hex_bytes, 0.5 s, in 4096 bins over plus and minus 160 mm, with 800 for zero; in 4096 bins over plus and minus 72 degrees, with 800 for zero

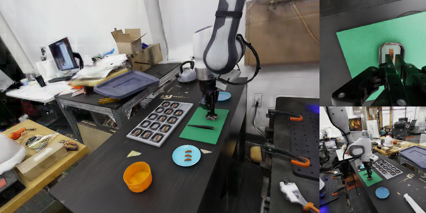R 141 416 635, 1 100 0, -68 0 -73, 11. Camera 450, -10 47 88, 98 22 0

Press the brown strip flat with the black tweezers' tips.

8218FE67E80297A7ACAFC
